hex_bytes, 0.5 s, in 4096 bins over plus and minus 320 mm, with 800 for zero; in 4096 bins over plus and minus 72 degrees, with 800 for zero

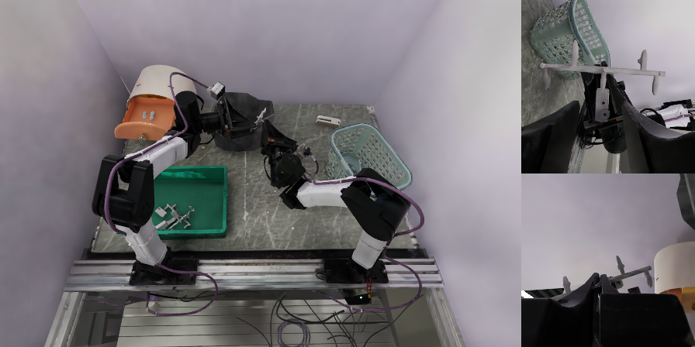R 46 577 522, -1 -16 99, -34 93 14, 4. L -8 574 509, 96 3 27, 12 -94 -32, 48. Camera 852, 3 86 51, 100 -4 0

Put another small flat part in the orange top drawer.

800800800800800800FE78007FD8008008008007A6
